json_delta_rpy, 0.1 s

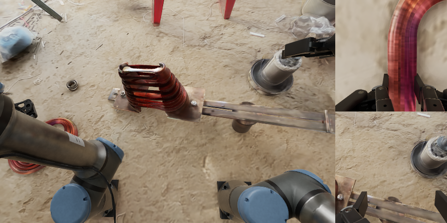R 373 -337 437, 50 0 -87, 1 -100 0, 88. L 291 621 14, 0 0 -100, -84 -54 0, 34. Camera 83 -9 773, 37 2 -93, 2 -100 -1

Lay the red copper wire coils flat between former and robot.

{"left": {"position": {"x": 0.2, "y": -1.0, "z": 8.4}, "grip": 0.00}}
